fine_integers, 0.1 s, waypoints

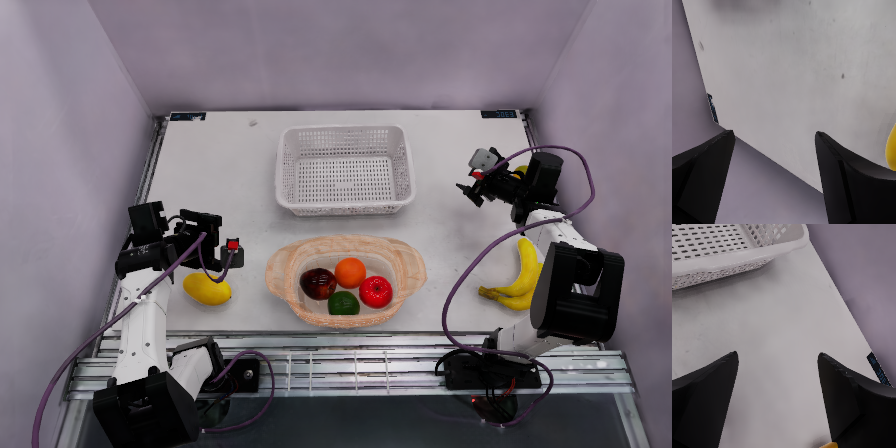R 423 -283 163, 70 65 -28, 68 -51 52, 65. L 279 314 160, 62 -40 -68, -72 8 -69, 68. Camera -172 19 959, 50 1 -86, -1 -100 -2
42280,-28308,16293,-19203,-14895,-18185,6457,27914,31357,15999,-16400,20956,-10998,6766

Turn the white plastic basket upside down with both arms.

44734,-25350,14702,-14227,-18514,-20360,6144,35711,27813,16592,-12369,19930,-15860,6008
